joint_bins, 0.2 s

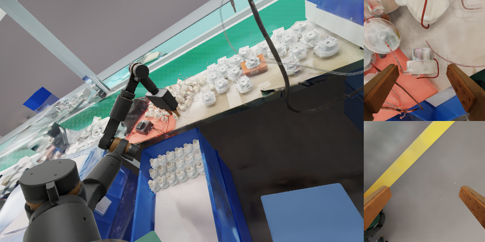R joints 116 -88 73 77 -10 -51 -159, 358 -433 -393, 25 -3 -97, 0 -100 4, 72. L joints -1 37 -63 -80 -61 112 -15, 537 709 38, 0 0 -100, 11 -99 0, 48. Base. Head 53 58. Camera 332 36 511, 24 76 -61, 61 -60 -51

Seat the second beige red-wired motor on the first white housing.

128 128 128 128 128 128 128 255 132 129 128 129 130 123 129 162 128 128 128 128 128
